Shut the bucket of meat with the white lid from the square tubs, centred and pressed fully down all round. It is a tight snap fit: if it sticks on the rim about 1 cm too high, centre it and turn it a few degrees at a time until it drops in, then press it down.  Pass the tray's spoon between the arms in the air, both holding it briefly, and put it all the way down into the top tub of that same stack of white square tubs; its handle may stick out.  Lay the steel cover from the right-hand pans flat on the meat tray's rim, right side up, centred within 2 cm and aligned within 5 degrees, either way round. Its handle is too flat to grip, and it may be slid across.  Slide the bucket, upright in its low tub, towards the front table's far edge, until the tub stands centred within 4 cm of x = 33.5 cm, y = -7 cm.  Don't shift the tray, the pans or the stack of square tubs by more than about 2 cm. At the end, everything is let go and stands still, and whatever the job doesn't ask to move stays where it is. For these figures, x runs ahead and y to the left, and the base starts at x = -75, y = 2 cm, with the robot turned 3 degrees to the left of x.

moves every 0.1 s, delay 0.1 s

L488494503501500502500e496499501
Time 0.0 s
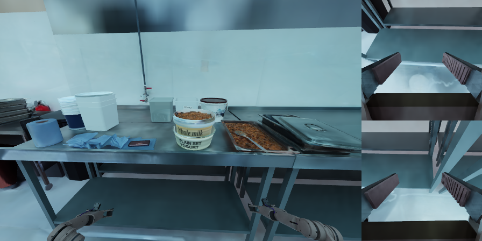C519 R611688388499567575600500501082e614634261 L383693386496569572600504502082e379633260 E500519

R499497503 L458479509503499507500e485497502
R499497503 L419450519508497514500e469492506
R499498502 L390417525512497521500e457487508
R499499501 L377382525514497526500e449480512
L430425513509497515500e470487507
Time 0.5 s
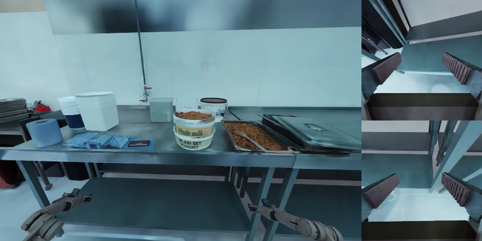C519 R611688388499567575600500501082e614634261 L342662395477554581595531507082e367629263 E500519

L437408509511498517500e469483507
L412341506517498530500e453469512
L448393502512499519500e470479508
L466391493511499518500e473477507
L464332481516498529500e462463512
